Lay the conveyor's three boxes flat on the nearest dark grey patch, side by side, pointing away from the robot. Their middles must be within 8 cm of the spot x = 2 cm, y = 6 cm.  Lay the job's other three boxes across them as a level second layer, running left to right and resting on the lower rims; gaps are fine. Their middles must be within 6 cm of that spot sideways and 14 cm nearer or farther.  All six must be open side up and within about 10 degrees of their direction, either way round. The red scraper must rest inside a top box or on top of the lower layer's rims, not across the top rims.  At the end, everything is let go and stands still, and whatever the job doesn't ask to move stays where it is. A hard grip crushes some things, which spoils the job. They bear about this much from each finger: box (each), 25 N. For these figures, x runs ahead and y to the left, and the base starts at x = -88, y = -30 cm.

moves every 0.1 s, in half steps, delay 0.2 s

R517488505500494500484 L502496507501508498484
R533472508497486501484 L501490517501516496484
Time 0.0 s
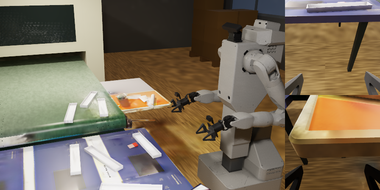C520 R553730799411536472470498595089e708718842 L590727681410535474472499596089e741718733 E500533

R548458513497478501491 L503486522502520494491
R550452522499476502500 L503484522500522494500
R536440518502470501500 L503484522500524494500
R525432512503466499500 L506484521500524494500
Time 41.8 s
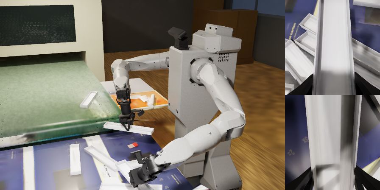C520 R482702651516599495471500404054e462644762 L491702531469574559588499548054e598653560 E500533

R540520433500478500500e516524423
R544524434501478498500
R543520432501478498500
R541516431500478500500
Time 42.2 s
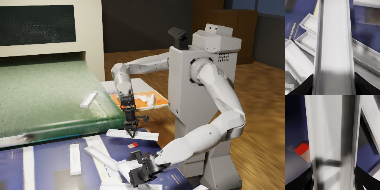C520 R489707639517599498486500401054e464647747 L491702531469574559588499548054e598653560 E500533

R541518431498478499500
R541518431498478499500
R541522435500478500500
R542522434500478500500
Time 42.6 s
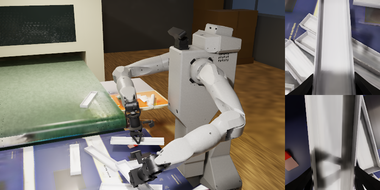C520 R496710626516599500500500400054e468649733 L491702531469574559588499548054e598653560 E500533

R545518430501478498500e541524425
R543518432501480498500e544528426
R546522433499480497500
R546522433498478499500
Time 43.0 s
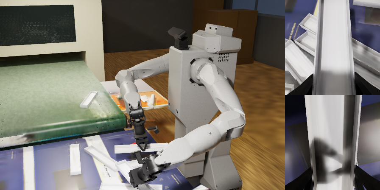C520 R502714614516599504514501401054e474652719 L491702531469574559588499548054e598653560 E500533

R544520434500478500500
R538532441500482500500
R533542450498484499500e552536449
R529546463501488498500e547544463
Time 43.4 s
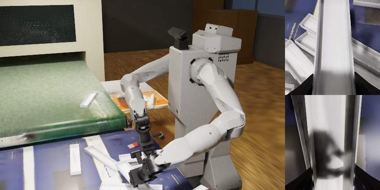C520 R509718602515599505528501404054e482656708 L491702531469574559588499548054e598653560 E500533

R525534481501494496500
R513528492
R502524494
R501526496
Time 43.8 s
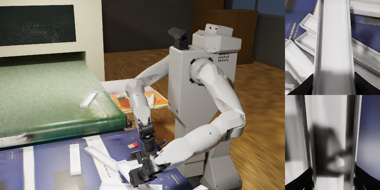C520 R513727598516599507533501406054e489661702 L491702531468574559588499548054e598653560 E500533

R501520498e515530500
R506518502e515532505
R509516505
R504516508
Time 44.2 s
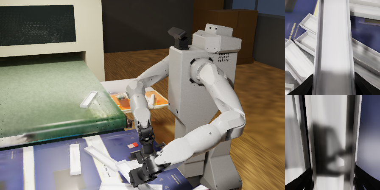C520 R512730598515599506532501405054e490664702 L491702531468574559588499548054e598653560 E500533

R498512506
R496512505
R498512506
R501506503e507516504
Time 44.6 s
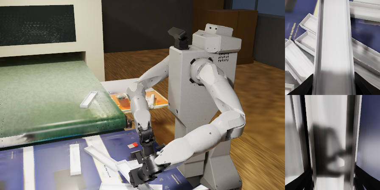C520 R511733599515599506532501405054e491667703 L491702531468574559588499548054e598653560 E500533

Re506514502
R503506503
R502504501
hold
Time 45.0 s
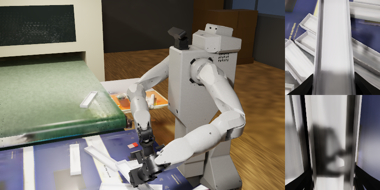C520 R512733599515599506532500405054e492668704 L491702531468574559588499548054e598653560 E500533

hold
R502502501500498500514
R502502501500498500507
hold
hold
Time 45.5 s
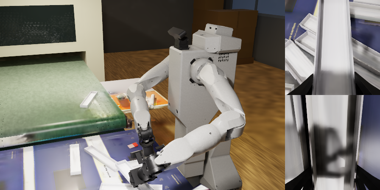C520 R512734599515599506533500406064e492668704 L491702531468574559588499548054e598653560 E500533

hold
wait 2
R500478500
R500456500
R491428516500506500511
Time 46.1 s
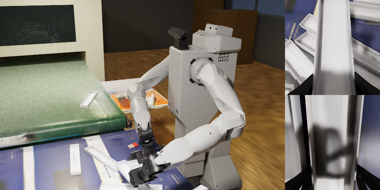C520 R512733600515599506533501406062e491668704 L491702531468574559588499548054e598653560 E500533

R474406528497512501511
R460426546499516504507
R452458558499518504500e438460562
R455474563501518503500e442462565
